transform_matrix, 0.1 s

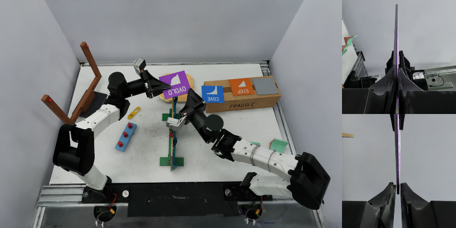R 312 -58 312, 85 52 7, -9 0 100, 5. L 348 28 313, 29 -96 7, -13 3 99, 3. Camera -161 5 959, 51 1 -86, -1 -100 -2
right matrix: -0.522 -0.086 0.849 0.312 0.852 -0.001 0.524 -0.058 -0.044 0.996 0.074 0.312; gripper: 0.005
left matrix: 0.949 -0.127 0.287 0.348 0.293 0.032 -0.955 0.028 0.112 0.991 0.068 0.313; gripper: 0.003

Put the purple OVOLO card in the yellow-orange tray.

right matrix: -0.529 -0.094 0.843 0.311 0.847 -0.005 0.531 -0.057 -0.045 0.996 0.083 0.315; gripper: 0.024
left matrix: 0.947 -0.128 0.294 0.348 0.300 0.026 -0.954 0.029 0.114 0.991 0.063 0.310; gripper: 0.000
